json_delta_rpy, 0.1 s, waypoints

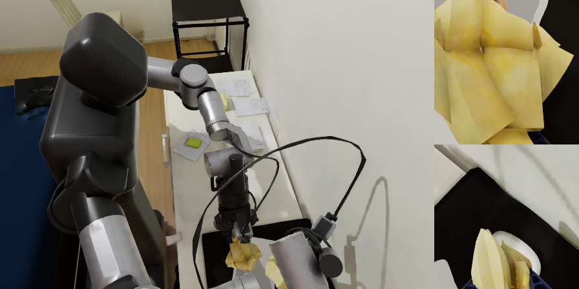R 489 -357 110, 42 37 -83, 67 -74 0, 34. L 321 -282 28, 1 -55 -83, -100 -3 0, 28. Camera 222 -541 879, 9 60 -80, 99 -15 0

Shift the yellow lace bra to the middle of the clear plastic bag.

{"right": {"position": {"x": 1.6, "y": -4.4, "z": 8.0}, "rotation": {"roll": 0.1, "pitch": -0.3, "yaw": 0.2}, "grip": 0.00}, "left": {"position": {"x": 4.2, "y": -1.4, "z": 9.3}, "rotation": {"roll": 0.1, "pitch": 0.0, "yaw": 0.0}, "grip": 0.00}}
